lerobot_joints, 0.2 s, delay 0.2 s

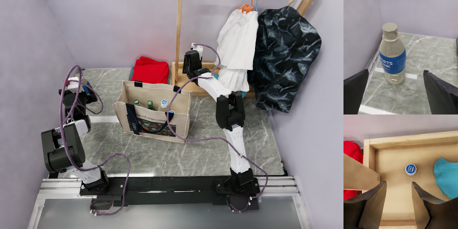R joints 20 136 117 -11 21 15, 621 -119 144, 88 -4 -48, -8 -100 -6, 43. L joints 18 90 36 49 5 1, 429 436 186, 97 24 -7, 24 -97 -1, 87. Camera -175 13 970, 51 -2 -86, -1 -100 2
{"right_j1.pos": 20.5, "right_j2.pos": 136.5, "right_j3.pos": 117.0, "right_j4.pos": -11.2, "right_j5.pos": 21.4, "right_j6.pos": 15.0, "right_grip.pos": 50, "left_j1.pos": 18.1, "left_j2.pos": 89.8, "left_j3.pos": 36.4, "left_j4.pos": 49.1, "left_j5.pos": 4.6, "left_j6.pos": 1.3, "left_grip.pos": 100}

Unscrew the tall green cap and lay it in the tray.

{"right_j1.pos": 25.0, "right_j2.pos": 110.5, "right_j3.pos": 92.1, "right_j4.pos": -1.0, "right_j5.pos": -1.5, "right_j6.pos": 11.4, "right_grip.pos": 50, "left_j1.pos": 20.4, "left_j2.pos": 60.7, "left_j3.pos": 42.6, "left_j4.pos": 8.9, "left_j5.pos": 19.3, "left_j6.pos": 2.3, "left_grip.pos": 100}
